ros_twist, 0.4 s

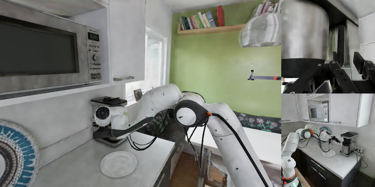R 823 -36 184, 60 -56 -58, 69 73 1, 30. Camera 113 601 613, 52 -83 -20, -85 -53 1

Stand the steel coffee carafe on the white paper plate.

twist: {linear: {x: 0.002, y: 0.001, z: -0.003}, angular: {x: 0.00, y: 0.00, z: 0.01}}
gripper: {position: 0.029}
